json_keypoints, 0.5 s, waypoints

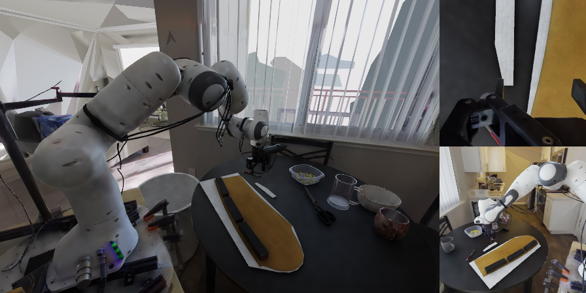R 705 73 114, 2 -4 -100, -100 10 -2, 77. Camera 57 -507 627, 52 76 -39, 83 -56 0
{"arm": {"points": [703.3, 77.5, 233.8, 753.4, 68.1, 114.9, 657.0, 77.3, 113.0]}}

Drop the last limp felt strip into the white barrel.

{"arm": {"points": [743.8, 35.8, 151.9, 792.7, 32.4, 32.0, 695.6, 40.8, 31.8]}}
